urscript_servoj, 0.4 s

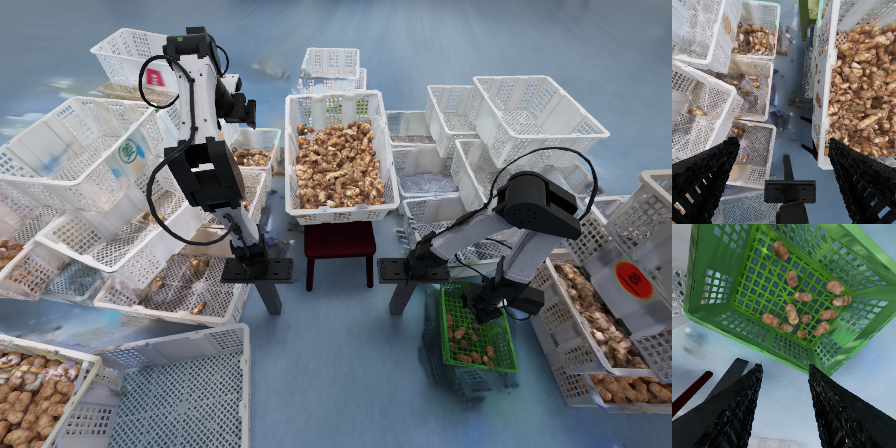R joints -114 114 30 -6 -2 -44, -84 -424 190, 2 -1 -100, -94 -35 -1, 49. L joints 13 78 100 -85 7 10, 276 275 619, 47 -2 -88, 1 -100 2, 94. Camera -404 7 1039, 62 -1 -78, 0 -100 1
servoj([-1.9852, 1.9865, 0.5196, -0.0984, -0.0289, -0.7762]) # right
rq_move(122) # right
servoj([0.2238, 1.3561, 1.7451, -1.4836, 0.1244, 0.1730]) # left
rq_move(0) # left

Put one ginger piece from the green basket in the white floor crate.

servoj([-2.0054, 2.0920, 0.5188, -0.0042, -0.0143, -0.7953]) # right
rq_move(124) # right
